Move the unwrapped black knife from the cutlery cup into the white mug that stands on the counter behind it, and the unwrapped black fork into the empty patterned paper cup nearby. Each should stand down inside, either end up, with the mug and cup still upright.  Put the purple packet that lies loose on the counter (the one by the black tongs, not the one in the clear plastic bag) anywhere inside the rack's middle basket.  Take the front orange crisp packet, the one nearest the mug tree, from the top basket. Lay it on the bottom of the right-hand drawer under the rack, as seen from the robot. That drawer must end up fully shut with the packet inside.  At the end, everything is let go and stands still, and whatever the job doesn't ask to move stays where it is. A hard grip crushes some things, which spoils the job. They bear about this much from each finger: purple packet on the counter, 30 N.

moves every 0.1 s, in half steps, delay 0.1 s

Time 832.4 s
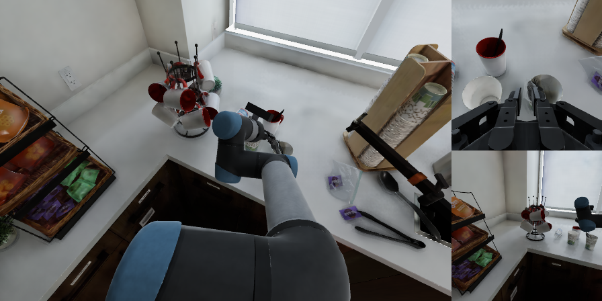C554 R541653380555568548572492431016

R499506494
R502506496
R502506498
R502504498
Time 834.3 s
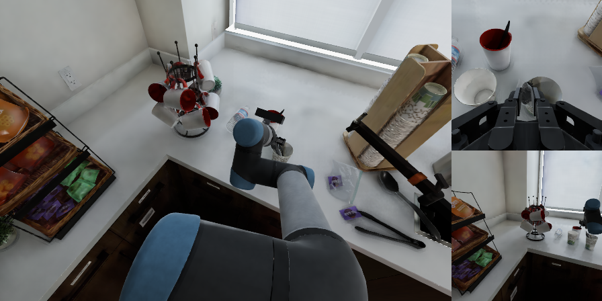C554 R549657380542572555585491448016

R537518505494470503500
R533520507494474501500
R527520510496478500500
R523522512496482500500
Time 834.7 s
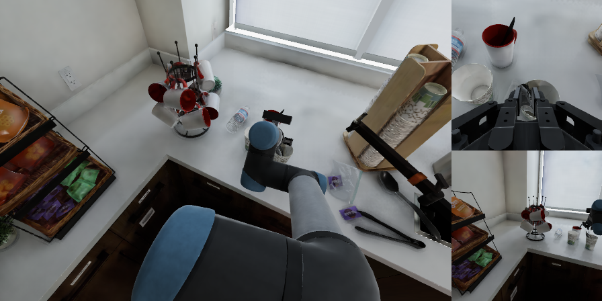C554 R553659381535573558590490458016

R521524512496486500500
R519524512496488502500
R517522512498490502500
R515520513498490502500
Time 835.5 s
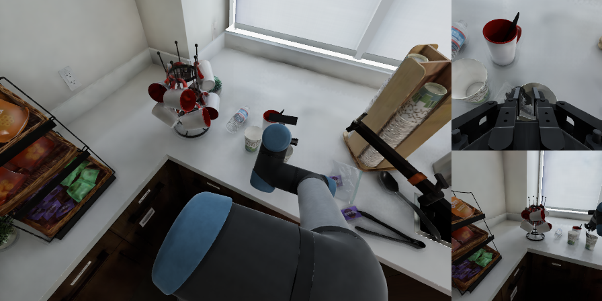C554 R557664383529575560594490467016

R505514512
R505512512
R505512512
R505512512
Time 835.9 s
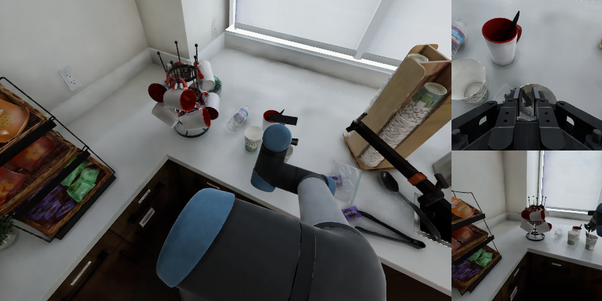C554 R557665384529575560594490467016

R505510510
R503510510
R503510508
R503510508
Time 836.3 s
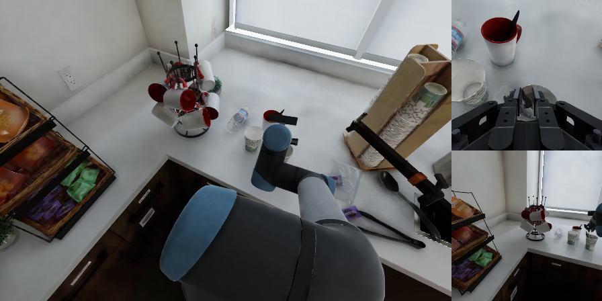C554 R558666385529575560594490467016

R503510508
R503508510
R503508510
R503508510
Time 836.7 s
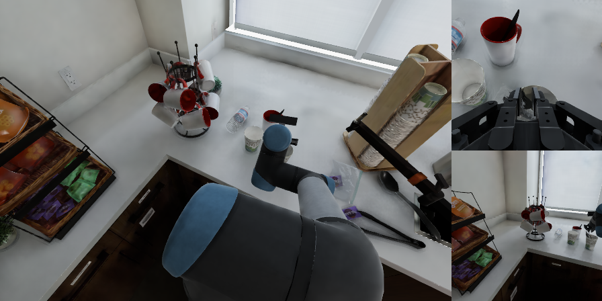C554 R558667385529575560594490467016

R503508508
R503510508
R503508508
R503506506
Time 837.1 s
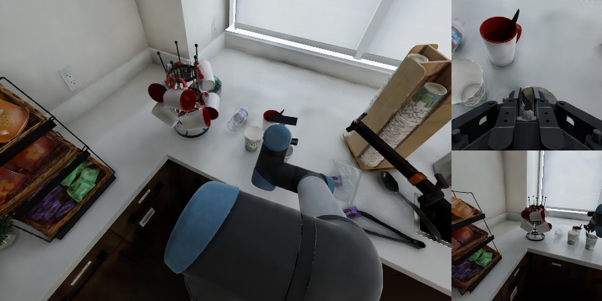C554 R558667386529575560594490467016

R503506506
R502504504
R500504504
R500502504
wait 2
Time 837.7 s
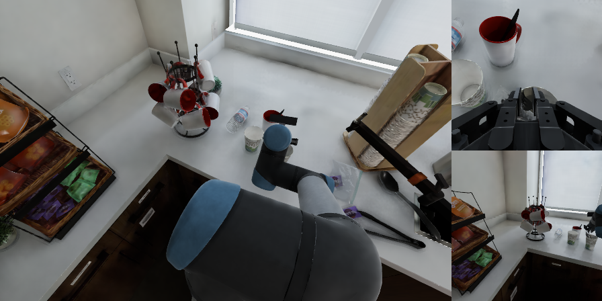C554 R558668386529575560594490467016

hold
hold
hold
R498502498500500502484
R498502498500500502484
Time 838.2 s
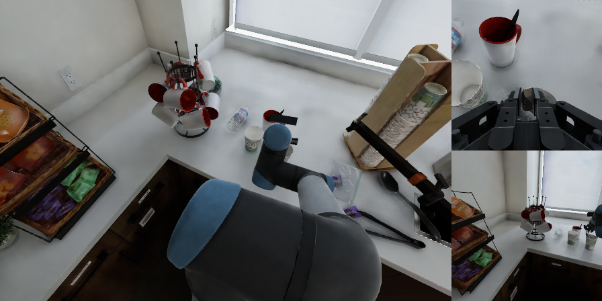C554 R558668387529575560594490467016

R500490498500500502484
R500478498
R502466498500502500493
R502464498502502500493
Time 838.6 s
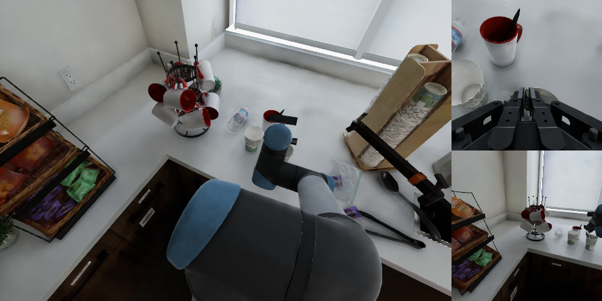C554 R558667387528575559594491468007

R504458498502502500493
R502454498
R504448498
R504444500
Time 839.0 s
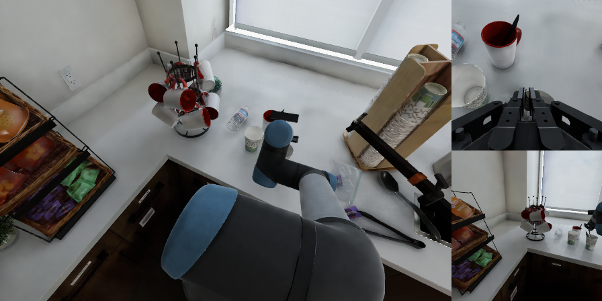C554 R558663386528575559594491467007

R504442500
R504442500
R504442500
R504442498
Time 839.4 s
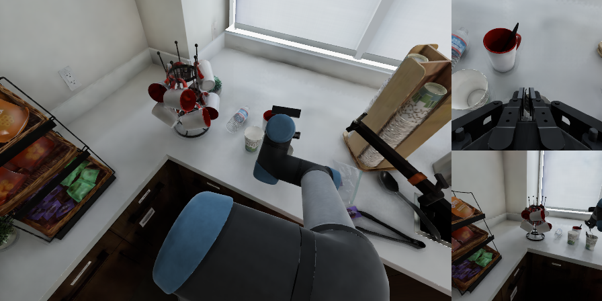C554 R558657386528575559594491467007

R504440498
R504440498
R504440498
R504440498
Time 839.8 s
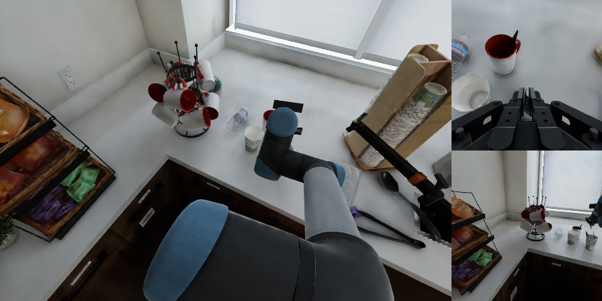C554 R558651386528575559594491467007

R504440500
R504440500
R504452500
R504452498
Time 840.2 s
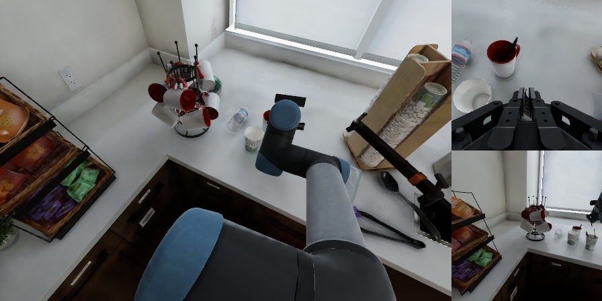C554 R558645386528575559594491467007

R504452498
R504448498
R504444498
R504442498
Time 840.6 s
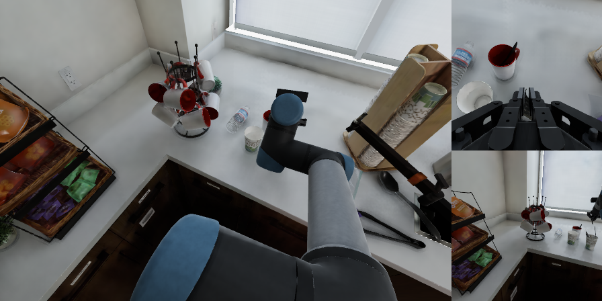C554 R559641386528575559594491467007

R504440498
R504440498
R504440498
R504440498
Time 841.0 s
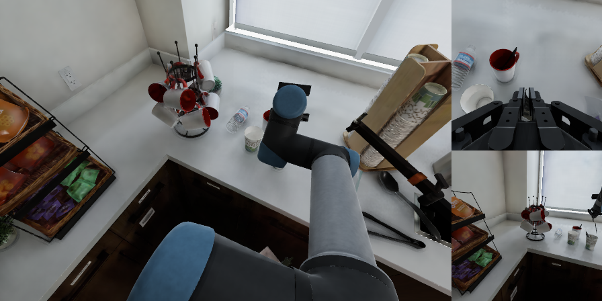C554 R559635386528575559594491467007

R504440498
R504452498
R504464498
R504474498
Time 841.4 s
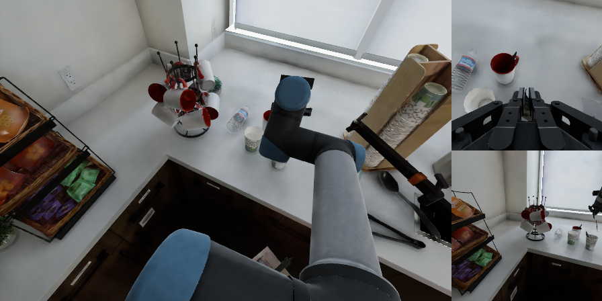C554 R559629386528575559594491467007

R502482498
R502488498
R502494500
R500498500
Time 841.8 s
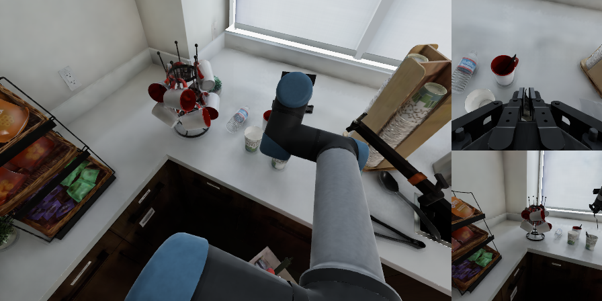C554 R559627386528575560594491467007

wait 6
R500504500
R500504500
R500504500
R491504515498500504493
R473500553500506518493
R443496600500512538493
R413490645499520556493
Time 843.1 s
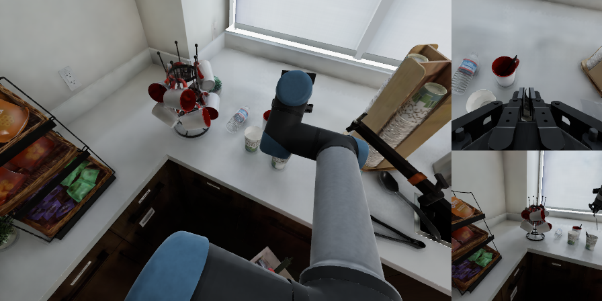C554 R558627389526576560594494465007

R387490669498526566493
R379492666494526567493
R392494637493524557493
R422496594496516541493
